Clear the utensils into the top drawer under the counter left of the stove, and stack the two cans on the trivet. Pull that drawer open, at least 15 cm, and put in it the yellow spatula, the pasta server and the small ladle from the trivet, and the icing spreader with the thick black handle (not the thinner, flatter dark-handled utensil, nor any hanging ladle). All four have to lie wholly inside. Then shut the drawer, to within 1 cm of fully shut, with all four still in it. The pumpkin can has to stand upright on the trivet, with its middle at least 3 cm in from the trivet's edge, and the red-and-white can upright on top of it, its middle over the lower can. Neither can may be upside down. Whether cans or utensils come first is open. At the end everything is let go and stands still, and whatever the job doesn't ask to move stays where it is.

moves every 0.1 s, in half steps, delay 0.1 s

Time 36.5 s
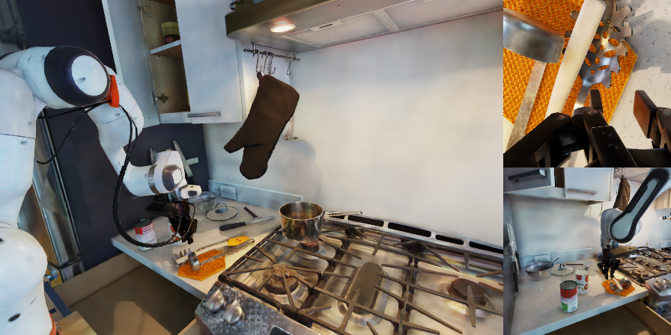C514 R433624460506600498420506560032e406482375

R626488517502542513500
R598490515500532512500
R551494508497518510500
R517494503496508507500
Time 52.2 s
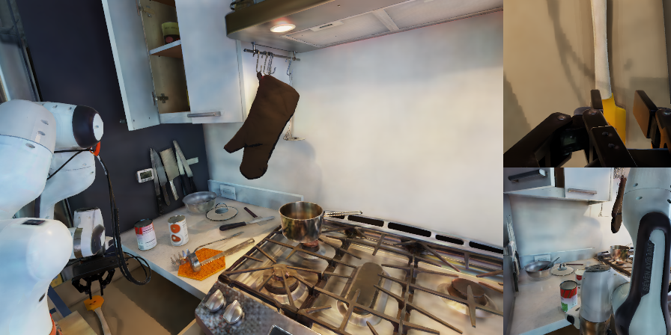C514 R340662445486599499419488443032e379501399

R620370492494564494500
R647400497494566494500
R662428498494566494500
R665442502494566494500
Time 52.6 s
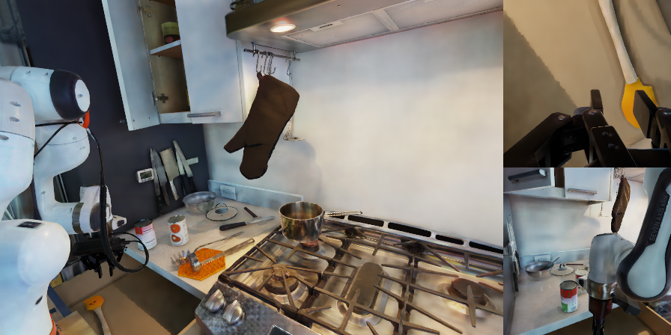C514 R357643446490599501405490471032e384485384

R661446509496566495506
R658446514495566497506
R654444521495566497500
R653442528497564498500
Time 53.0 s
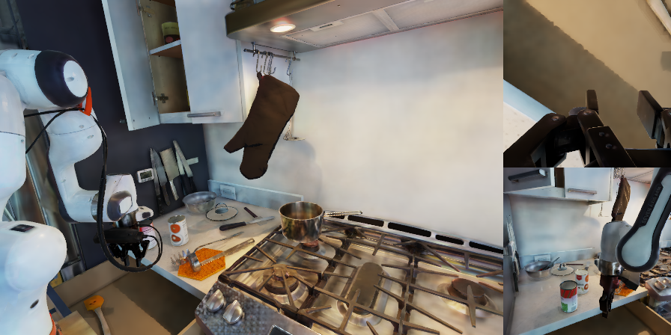C514 R383636447493600501400493502038e390480376

R649440537497564498500
R648440548497564498500
R648440560497566498500
R648442567497564498500
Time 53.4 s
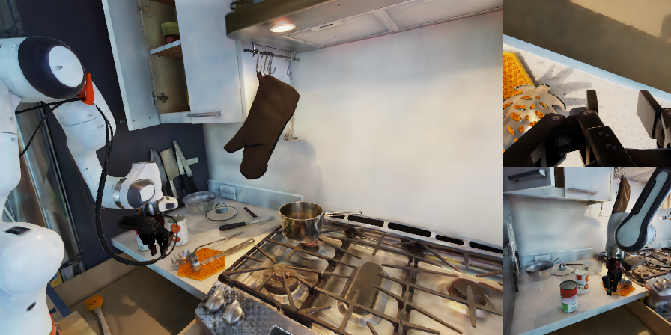C514 R408628449496600502406496534038e395478371

R646444572496562495500
R644448575496560495500
R617462569496550495500
R595478564495540497500
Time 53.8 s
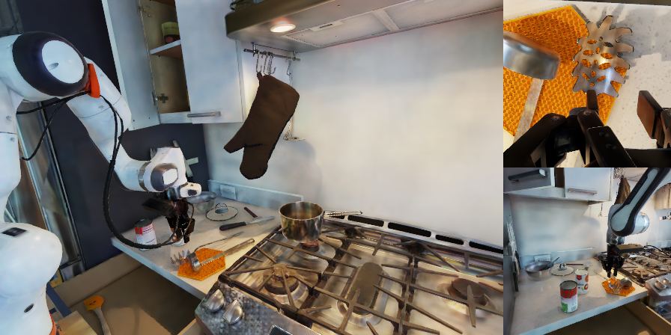C514 R429618456499600502421498561038e398478370

R557496549496524500500
R529508538496512500500
R511514529496506500500
R504514525
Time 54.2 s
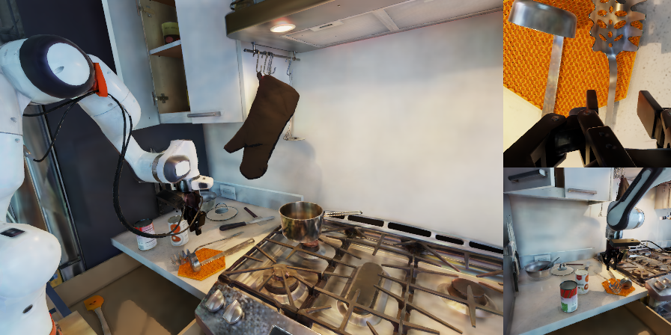C514 R438615460500600502429499571038e400479372

R503510523
R503508523
R503506523
R502506517
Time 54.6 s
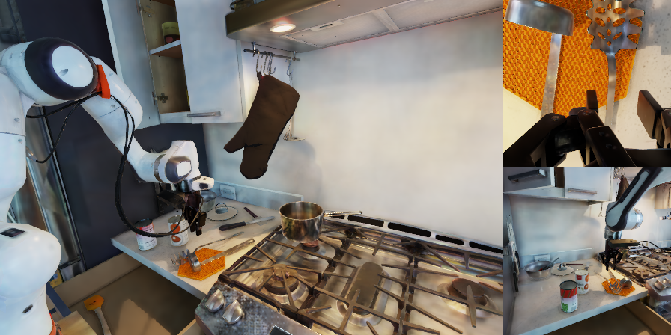C514 R439616461499600501430499572038e401480374

R501504510
hold
hold
R500498496
